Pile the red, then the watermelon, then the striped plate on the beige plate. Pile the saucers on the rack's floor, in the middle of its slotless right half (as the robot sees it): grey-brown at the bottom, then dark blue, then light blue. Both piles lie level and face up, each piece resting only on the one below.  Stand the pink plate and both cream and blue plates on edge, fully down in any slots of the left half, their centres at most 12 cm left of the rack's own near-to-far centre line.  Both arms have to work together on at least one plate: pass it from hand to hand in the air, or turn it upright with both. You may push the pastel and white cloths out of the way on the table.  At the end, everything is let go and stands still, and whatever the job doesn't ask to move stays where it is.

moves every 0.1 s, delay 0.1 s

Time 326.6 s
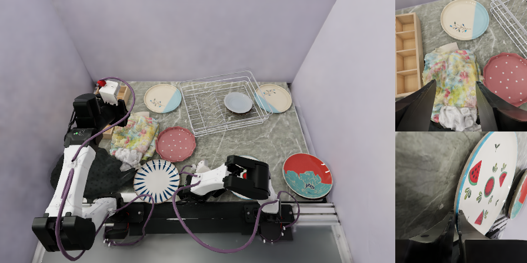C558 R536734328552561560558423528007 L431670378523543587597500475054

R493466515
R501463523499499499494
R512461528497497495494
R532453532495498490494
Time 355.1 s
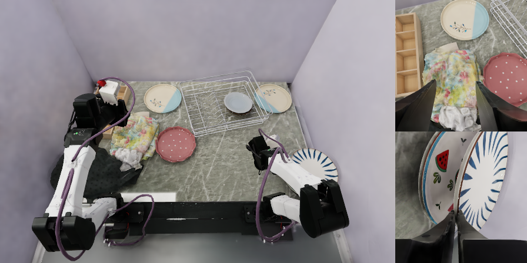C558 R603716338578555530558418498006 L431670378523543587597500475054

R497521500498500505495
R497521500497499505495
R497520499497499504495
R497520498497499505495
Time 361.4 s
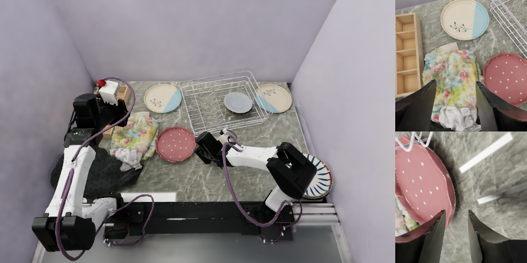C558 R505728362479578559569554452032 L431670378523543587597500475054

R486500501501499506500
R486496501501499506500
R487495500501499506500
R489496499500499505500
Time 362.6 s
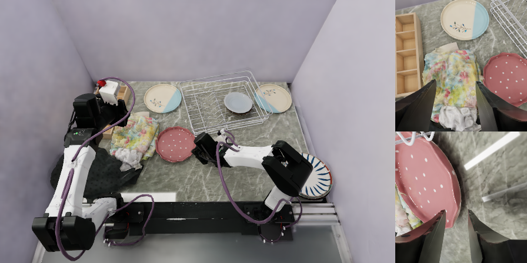C558 R501728362475577559567558453032 L431670378523543587597500475054

hold
R498502502
R496504503500500501500
R494508505
R492509506
R492506506
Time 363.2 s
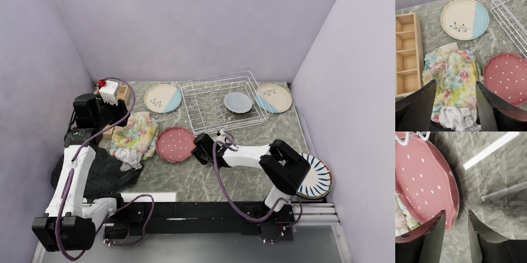C558 R501731362475577558567557453032 L431670378523543587597500475054

R492504507
R491501507502500503500
R490501508502500503500
R491499507
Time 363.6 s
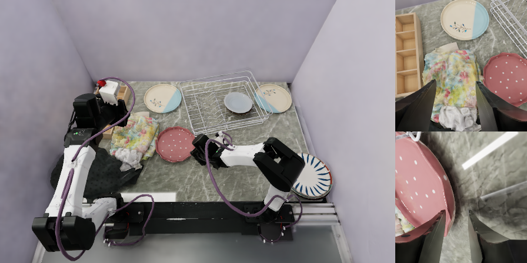C558 R500734363475578558567557452032 L431670378523543587597500475054

R492499507
R492500507
R493500506
R494500505
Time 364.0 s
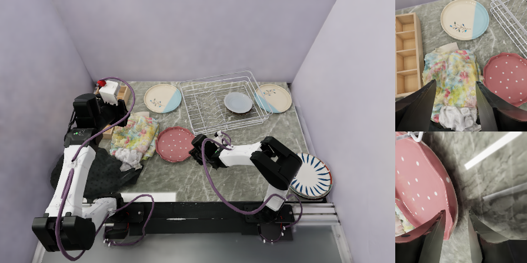C558 R498735364474576559566559453032 L431670378523543587597500475054

R497500503
R498500502500500499490
R498500502500500499490
R498500502500500499493
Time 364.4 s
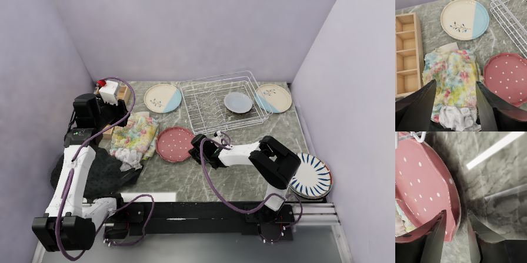C558 R497735364473576559565559453026 L431670378523543587597500475054

R498498502
R499498501
hold
R502500500500500499493
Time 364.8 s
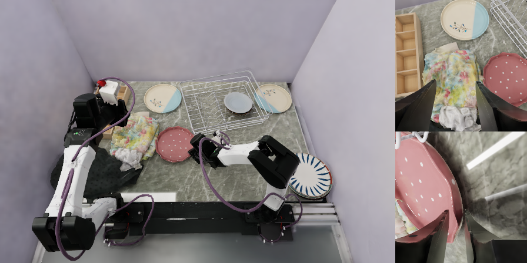C558 R497735365473576559565560453023 L431670378523543587597500475054

R502500500500500499493
R502500500500500499494
hold
hold
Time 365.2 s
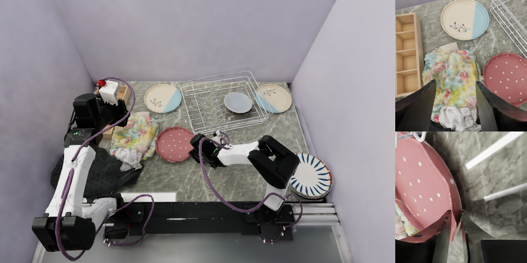C558 R497735365474577559566559453016 L431670378523543587597500475054

hold
R500499501501500500484
R500498501501500500484
R500499501500500500491
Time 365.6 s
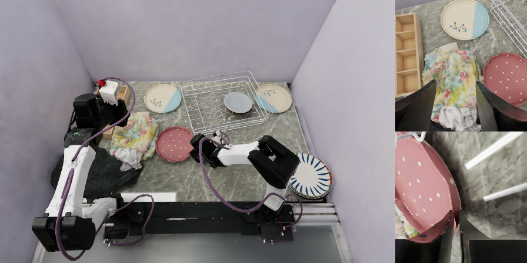C558 R497735365473577559566559453009 L431670378523543587597500475054

R501499502500501500492
R501499502500501500492
R501499502
R501499502
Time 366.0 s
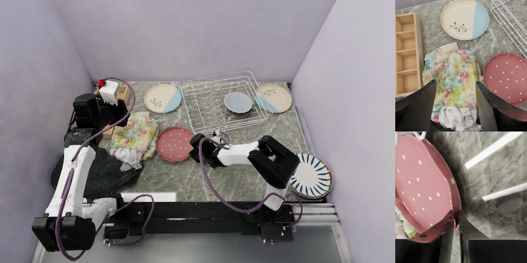C558 R497735364473577558567558454009 L431670378523543587597500475054

R501499502
hold
R501497501
R500494500
R500488496
R500482493
R502474483
R501466475
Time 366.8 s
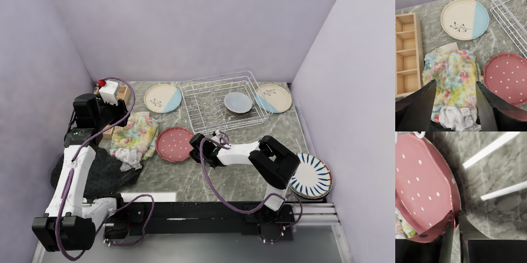C558 R497735363475578557568556453009 L431670378523543587597500475054

R504463470505500503493
R504462469509498505493
R510455466514495505493
R515448464518494504493
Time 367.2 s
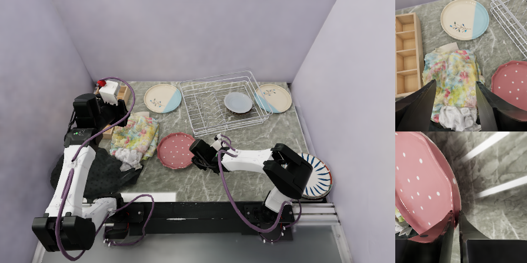C558 R501729352477580556573552456008 L431670378523543587597500475054

R516437473522491502493
R515429482525489502493
R513425505526489500493
R513427520527489498493
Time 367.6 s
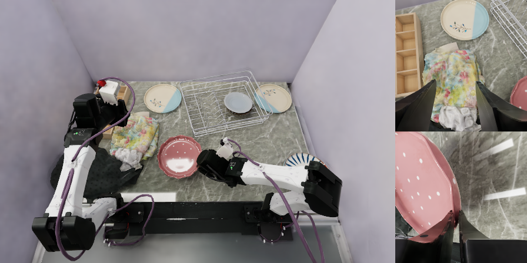C558 R506713341470571564578557474008 L431670378523543587597500475054

R508430536526489496493
R501425548525489498493
R493434541521492503493
R487432543521489506493
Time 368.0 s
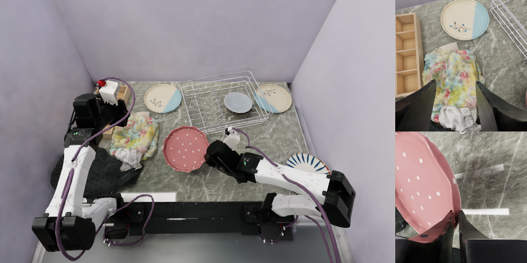C558 R514700349472563573586550490008 L431670378523543587597500475054

R484433545521486506493
R481439537518487509493
R480437543520488511493
R477438543520487512493
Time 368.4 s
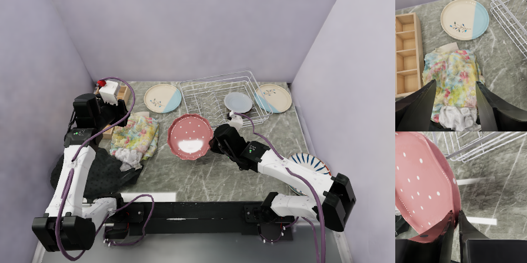C558 R517692359472559576590543500008 L431670378523543587597500475054

R476439545521485511493
R477443538519488512493
R479441540521488513493
R479439543523486512493
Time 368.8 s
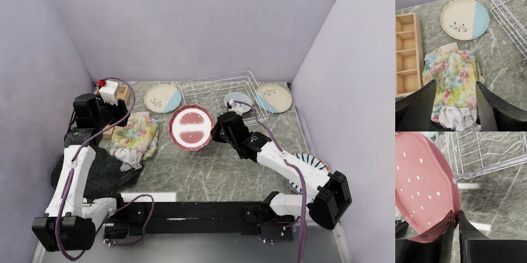C558 R519689369469556577591540508008 L431670378523543587597500475054

R478442537521487513493
R481439543523488513493
R482438545525487512493
R480439537523488513493
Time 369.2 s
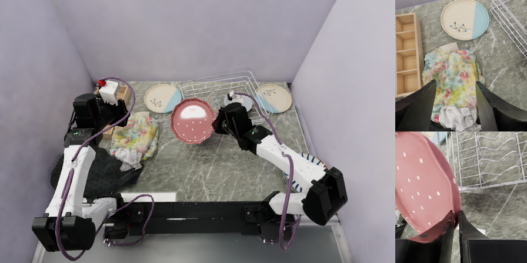C558 R520686377465553577591537516008 L431670378523543587597500475054

R482438543525487512493
R485438545526486511493
R482439538524487511493
R485440543526486511493
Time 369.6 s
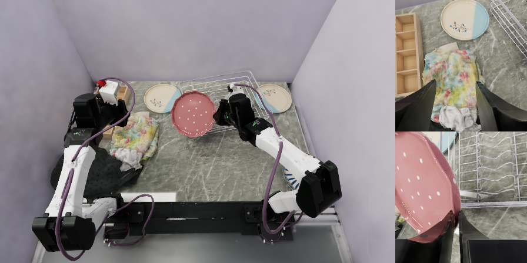C558 R521684387460550577591535524008 L431670378523543587597500475054

R487439545528486510493
R488438551529484509493
R487440541527486510493
R488439542528486509493
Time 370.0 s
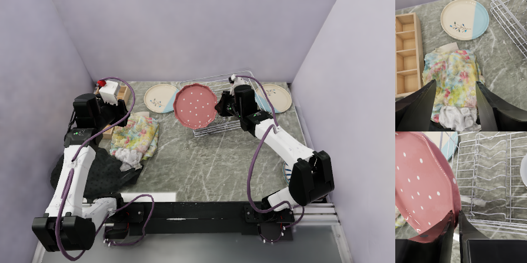C558 R524683398456545578589533532008 L431670378523543587597500475054

R488438542530484508493
R484438535528485508493
R487440539529485507493
R491440541529485506493
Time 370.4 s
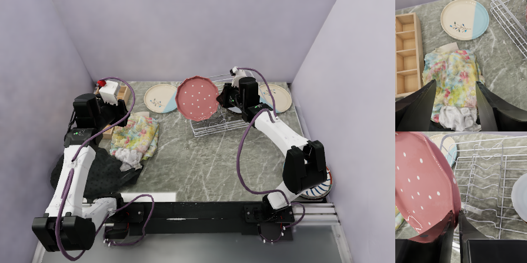C558 R525682408451540578587529540008 L431670378523543587597500475054

R493439549531483505493
R494439553532482505493
R496441552533482504493
R494441549534481502493
